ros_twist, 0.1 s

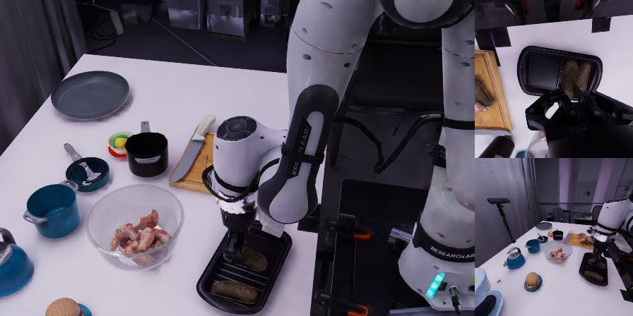R 398 20 79, -1 -1 -100, 6 100 -1, 29. Camera 260 712 970, 15 -74 -66, -98 -20 0

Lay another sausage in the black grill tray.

twist: {linear: {x: 0.001, y: 0.004, z: -0.078}, angular: {x: 0.00, y: 0.00, z: 0.00}}
gripper: {position: 0.000}
